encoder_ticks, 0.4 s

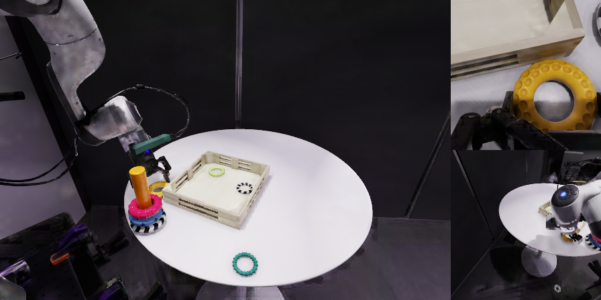R joints 16 31 12 -126 -50 132 -26, 459 145 12, 6 -52 -85, -99 -12 0, 88. Camera 185 -486 528, 61 63 -48, 72 -69 -1
2228,2404,2186,619,1477,3552,1747,88

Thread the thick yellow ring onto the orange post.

2223,2393,2190,619,1489,3546,1734,88
